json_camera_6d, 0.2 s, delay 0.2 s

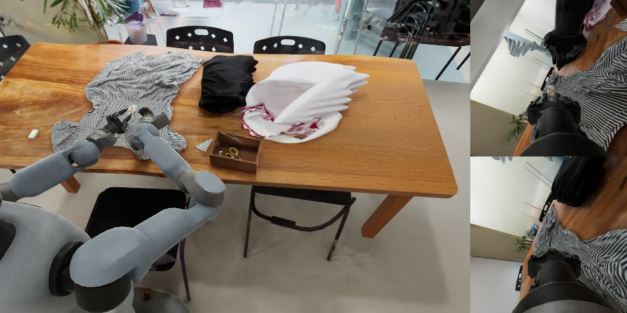R -379 -207 1290, -22 -46 86, 43 75 51, 0. L -471 -200 1301, 30 -65 70, 41 75 52, 25. Camera 1035, 0 -61 -80
{"right": {"position": [-0.379, -0.207, 1.290], "rotation": [0.877, -0.479, -0.035, 0.428, 0.747, 0.509], "gripper": 0.000}, "left": {"position": [-0.471, -0.200, 1.301], "rotation": [0.863, -0.129, -0.489, 0.407, 0.752, 0.518], "gripper": 0.025}}

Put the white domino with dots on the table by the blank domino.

{"right": {"position": [-0.334, -0.193, 1.279], "rotation": [0.764, -0.644, -0.042, 0.581, 0.657, 0.481], "gripper": 0.000}, "left": {"position": [-0.539, -0.191, 1.298], "rotation": [0.818, -0.276, -0.505, 0.521, 0.728, 0.445], "gripper": 0.014}}
